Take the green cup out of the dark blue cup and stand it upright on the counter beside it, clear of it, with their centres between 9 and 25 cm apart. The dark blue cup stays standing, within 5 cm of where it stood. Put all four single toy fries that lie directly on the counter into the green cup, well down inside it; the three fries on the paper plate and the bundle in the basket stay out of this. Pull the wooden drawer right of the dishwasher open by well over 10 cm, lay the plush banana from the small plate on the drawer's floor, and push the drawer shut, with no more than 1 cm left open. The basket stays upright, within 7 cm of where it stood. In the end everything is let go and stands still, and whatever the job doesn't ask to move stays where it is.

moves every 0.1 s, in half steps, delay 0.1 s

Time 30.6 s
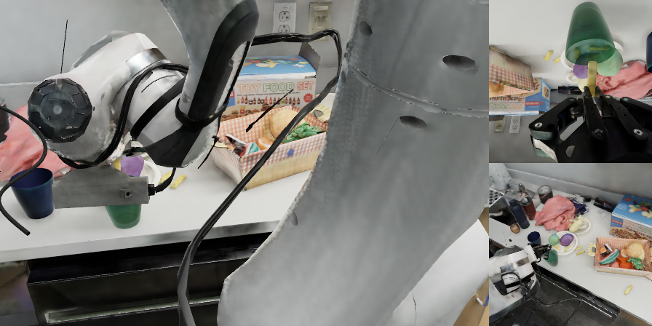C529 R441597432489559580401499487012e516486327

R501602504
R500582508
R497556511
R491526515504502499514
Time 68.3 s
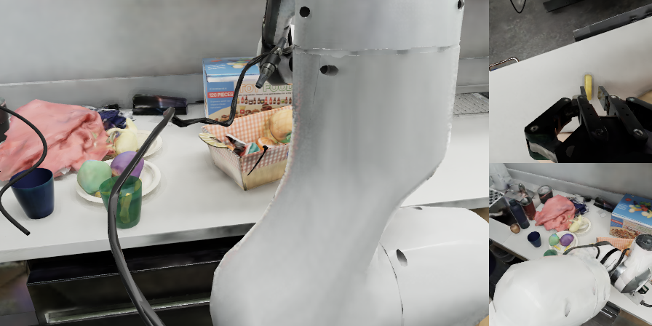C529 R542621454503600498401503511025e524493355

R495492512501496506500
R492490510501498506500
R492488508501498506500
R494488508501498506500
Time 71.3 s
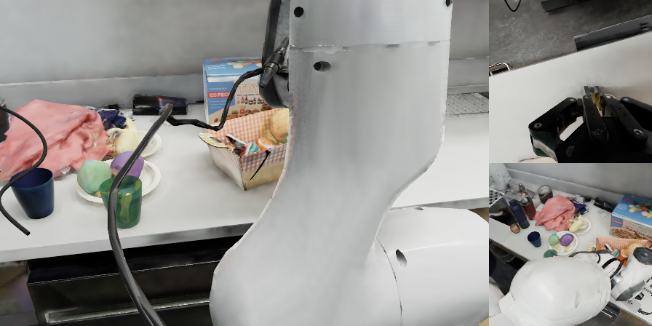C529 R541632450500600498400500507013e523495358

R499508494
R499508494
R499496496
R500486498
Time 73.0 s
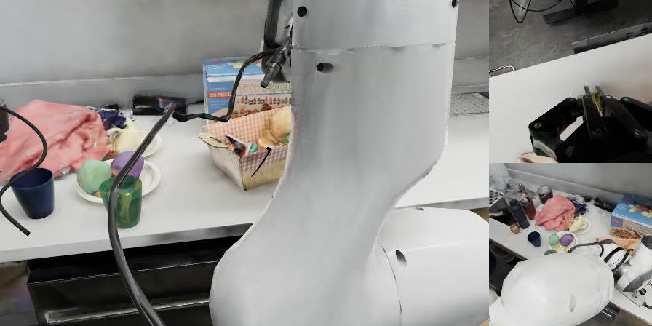C529 R541623449499599490400499506013e524494357

hold
R498504499
R498504499
R498504499
R498504499
R498504499
R498504499
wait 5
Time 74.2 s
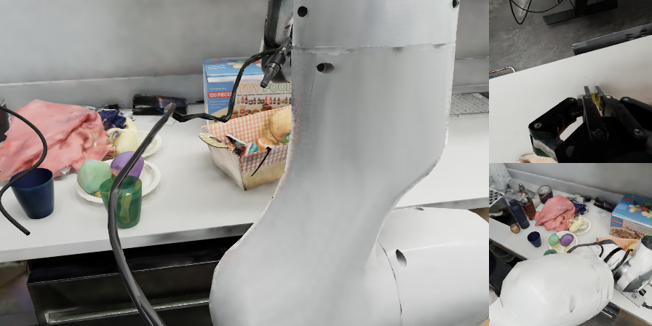C529 R540624449499599489400499506013e524494356

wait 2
R476478485498500509490
R453454468494498518490
R420424446489496530490
R398400431487494538490
R386386421486492545490
R385382418485492547490
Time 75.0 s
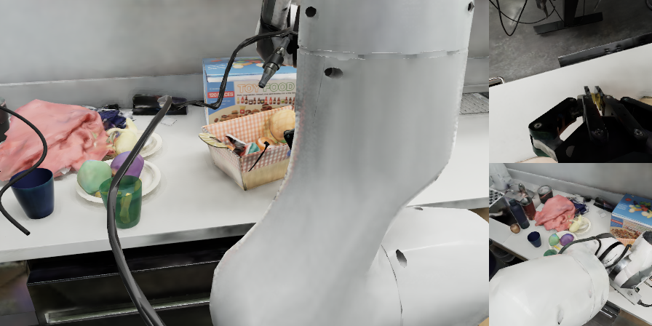C529 R531616443488598483401489507013e525492351

R393398426488492544490
R402416438489492540490
R406432447490492535490
R429454462492494527490
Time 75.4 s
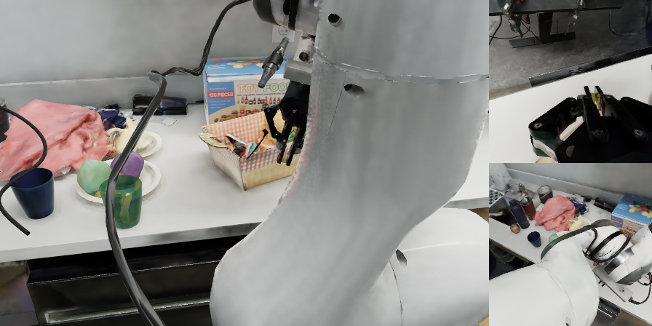C529 R516602433470592475405471506013e527488341

R426462469492494525490
R419464471487494524490
R406462472486492526490
R427466481489494521490
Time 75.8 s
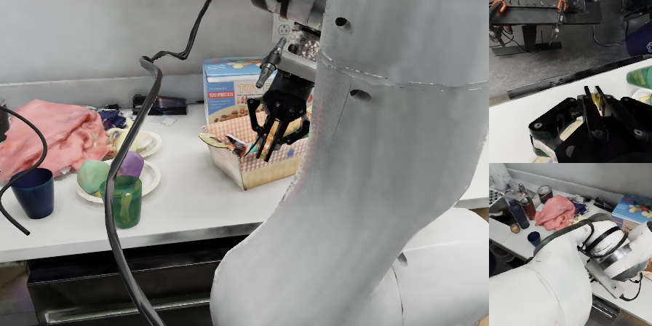C529 R504597427460586468409460507013e527488339

R425470490483492513490
R420472495477490506490
R409474500470490503490
R397484509465490500490
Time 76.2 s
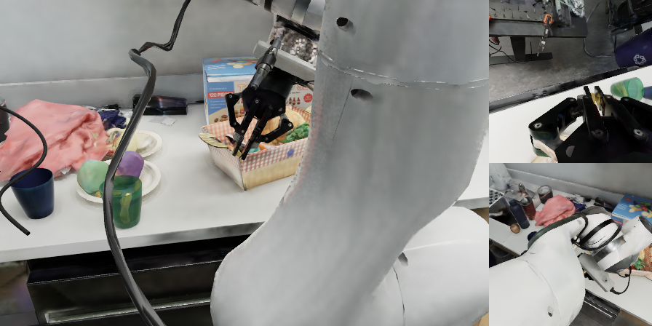C529 R495593424458582461410457507013e525488341

R395494516463490499490
R394502520463490499490
R421504522471494499490
R422506526471494499490
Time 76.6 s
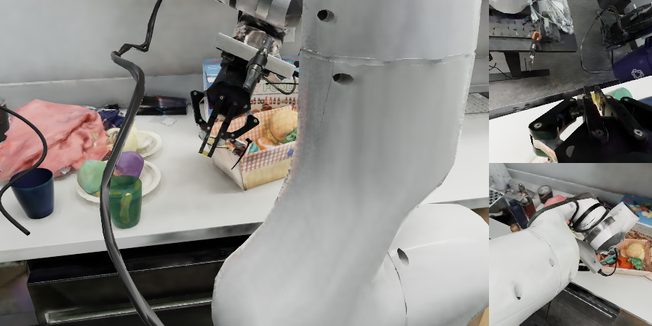C529 R481592422461575446409460509013e519492350

R418502525471494499490
R405500526467492500490
R419500524473494500490
R416504525471492501490
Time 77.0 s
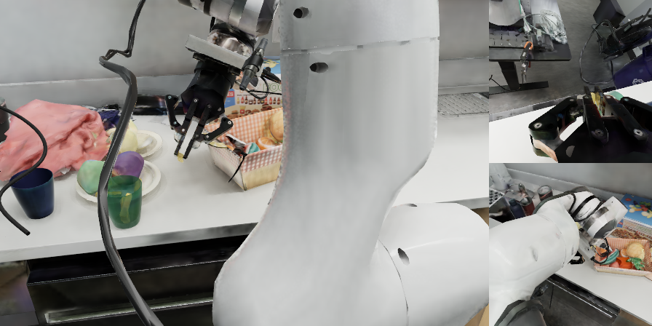C529 R470594423465568435408463511013e514497361

R412506526469492501490
R405504526468492502490
R420504526473494500490
R426504527475494500490
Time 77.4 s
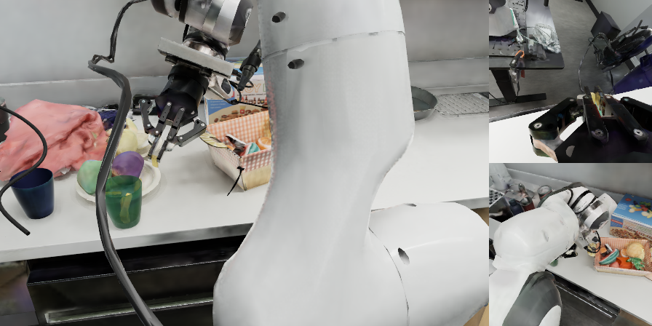C529 R458595424468559426407466513013e508505370

R436500524478494501490
R442496523480496503490
R448494521482496502490
R455494519484498504490
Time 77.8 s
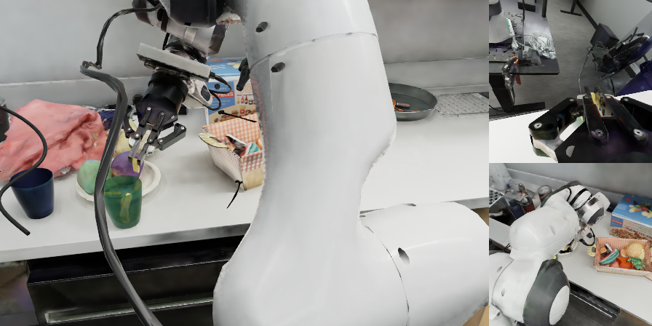C529 R450597425471552420406468513013e503513378

R461492518486498503490
R467492516488498503490
R469492516489498505490
R470490514489498505490
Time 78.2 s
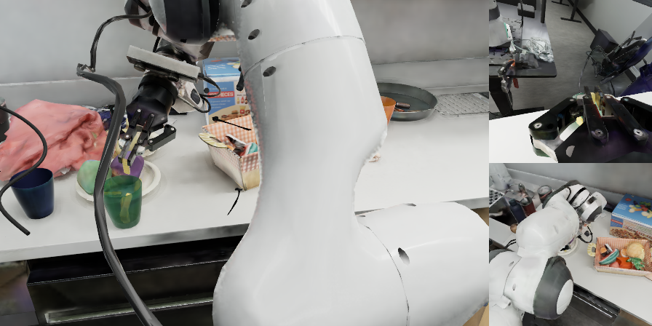C529 R445597426473549417406470513013e501518382

R470492514489500505490
R474492513491500504490
R481490513493500504490
R486488512493500506490
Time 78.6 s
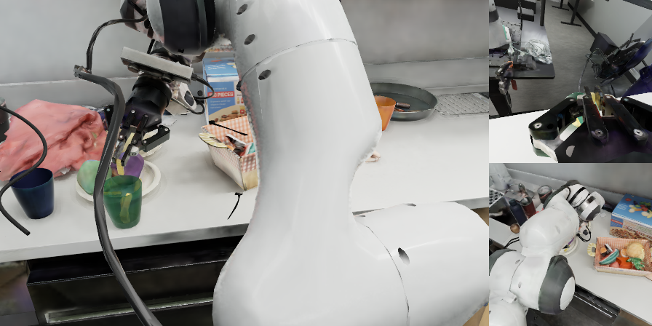C529 R442598426474546415405471513013e500522384

R488486511495500505490
R490486509495502505490
R490488509495502505490
R494490508495502505490
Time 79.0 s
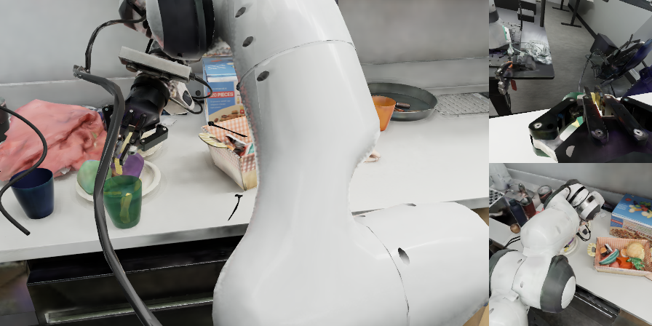C529 R442597427474546415405470513013e500523384

R498494507
R499498504
hold
hold
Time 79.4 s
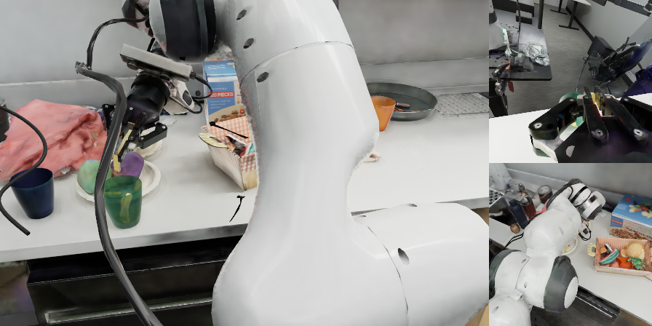C529 R441596428472543414406469514013e500525386

hold
hold
hold
hold
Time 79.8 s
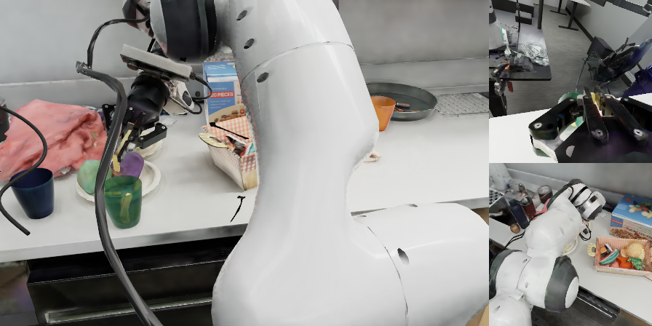C529 R441596428472543414406468514013e500525386

hold
R495504479
R489508457
R487526450
R487544448
R490562461
R498574474506502500490
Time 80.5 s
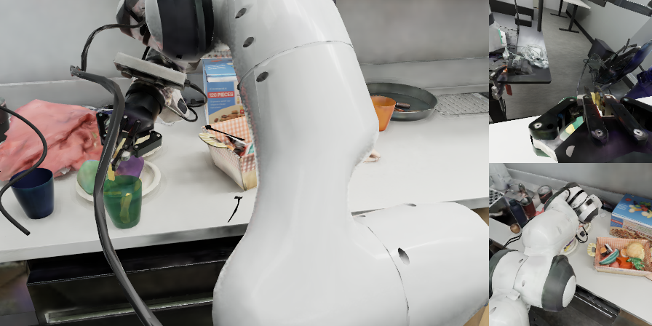C529 R439600423473541413406470515013e499524385

R504562483507500502490
R506548490507500502490
R507532494507498502514
R505522497507498502507
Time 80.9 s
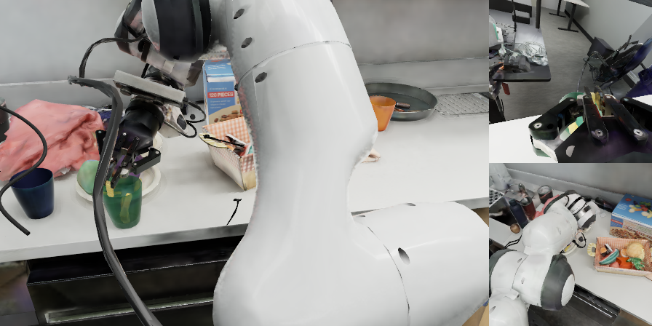C529 R438606421472541413406470516013e498524384

R505518497507498502507
R505518497507498502500
R505516497507498502500
R505518497507498502500
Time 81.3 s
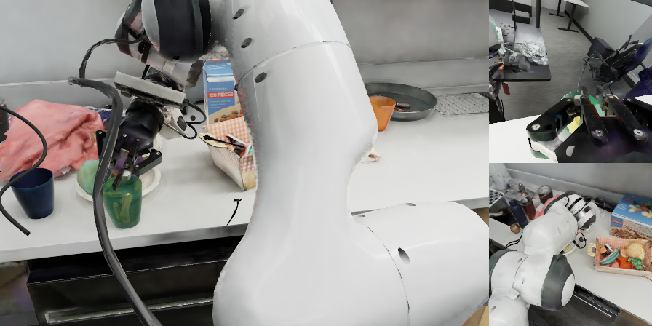C529 R438607421472541413406470516020e498524385

R505514497507498502500
R505510497
R505502495
R503496495
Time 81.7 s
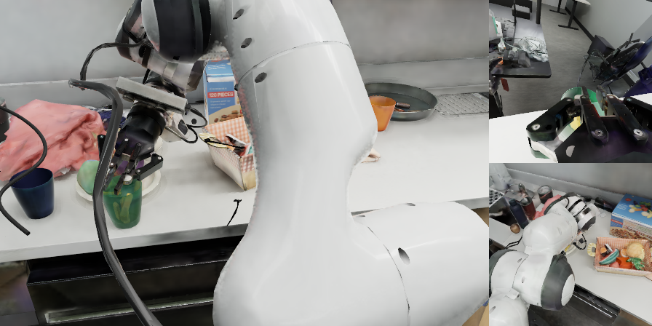C529 R438610421472543414406468515020e498524384

R501492498
R506480507510506489500
R510470516517514479500
R533468510524522471500
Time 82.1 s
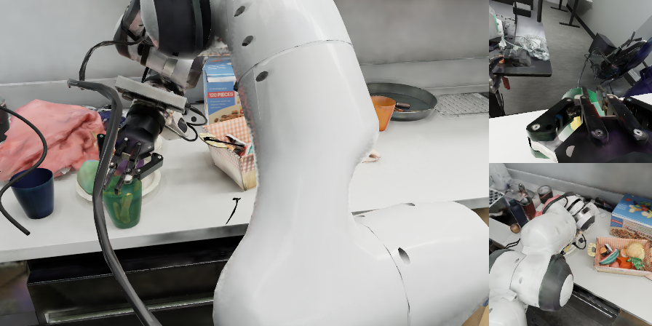C529 R439609421473546415406469514020e499521382

R553468499529530468500
R574480482528534472500
R589490467525534477500
R585498460520532483500
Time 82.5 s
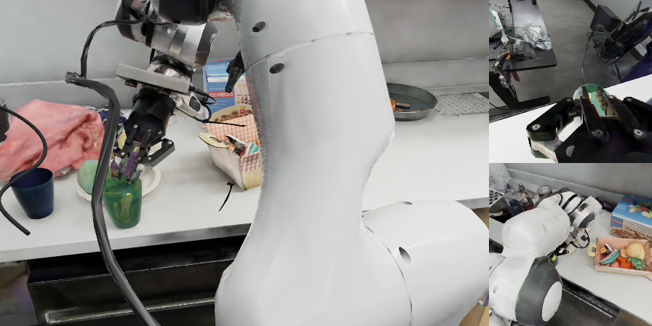C529 R446606424470562427405479521020e502510373

R588506455518532483500
R586510456521532484500
R579508460519530485500
R580506464519532485500
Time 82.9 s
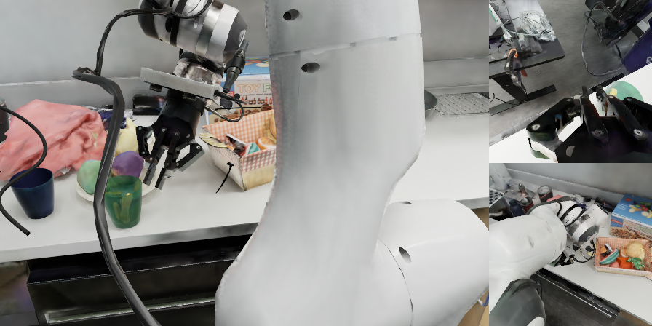C529 R460607420466572440407483531020e510498360

R581506467521532484500
R580506472519532485500
R582510475519532487500
R585512479519532487500
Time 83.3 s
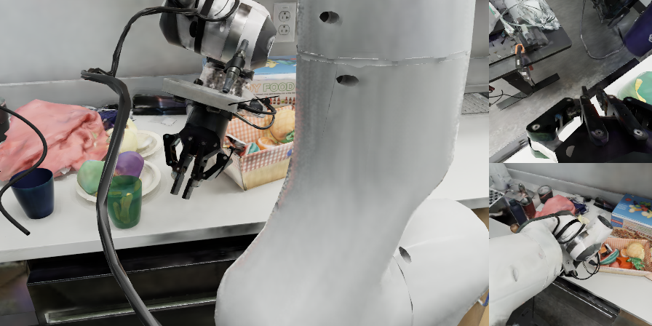C529 R472610416464581453410485541020e517491347

R588516482521532486500
R592518487520534489500
R592520489518536491500
R585518493516536492500
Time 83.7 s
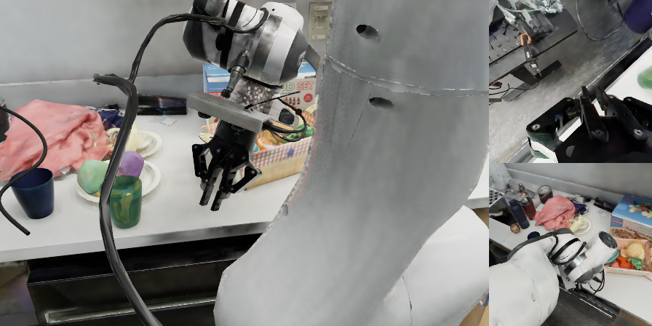C529 R485614413464587467415484550020e524487336

R586520499515538494500
R585522503516540496500
R581522504514540497500
R584524508512540499500
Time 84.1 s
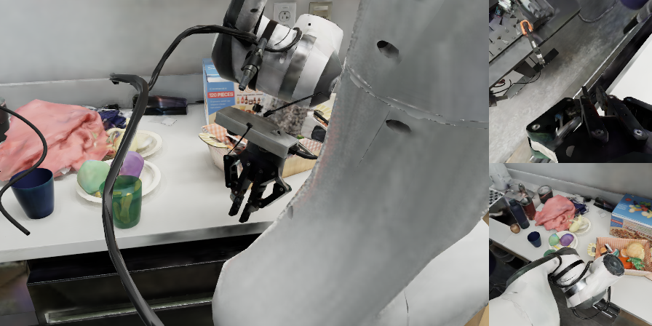C529 R498619411463591481423481561020e529486328

R585526510512542499500
R586528514513542501500
R586532516515540500500
R587534517515538502500
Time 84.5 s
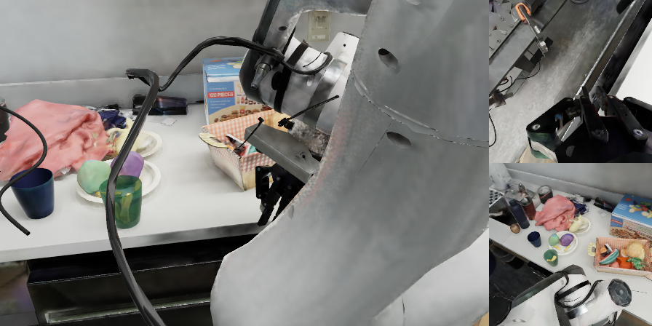C529 R511624411463593494434478572020e532486324

R589536519515538502500
R569524520511530503500
R573528521511530501500
R579534526510530500500
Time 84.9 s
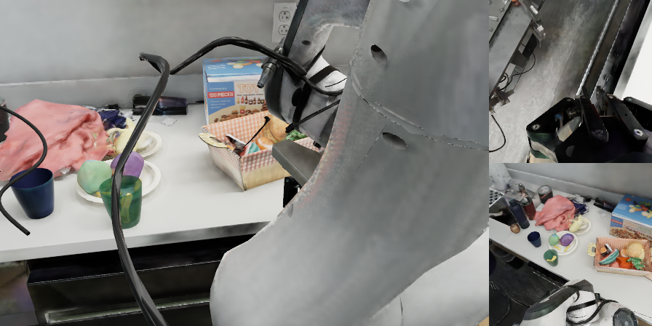C529 R521629411462592508446471579020e534486324

R593542526512534499500
R578538524508526498500
R583540527508528498500
R586540532508530498500
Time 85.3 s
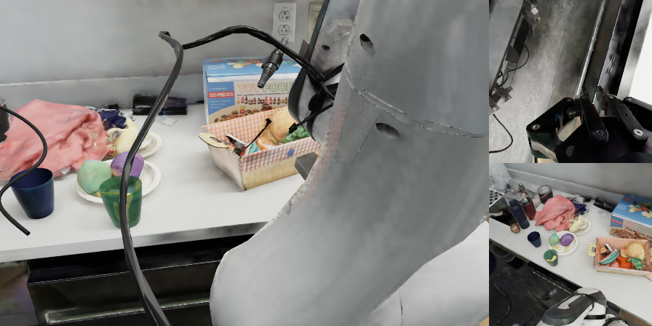C529 R531633411463591519457465584020e534486327

R594542536512534497500
R606544544513534495500
R613544548513536495500
R612542550513534493500
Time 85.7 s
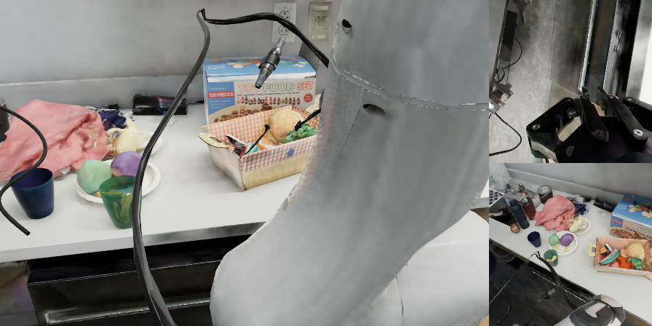C529 R541638411467589530471460587020e533487334

R615540556514528490500
R618538559517524487500
R621538563521520486500
R597530556518516489500
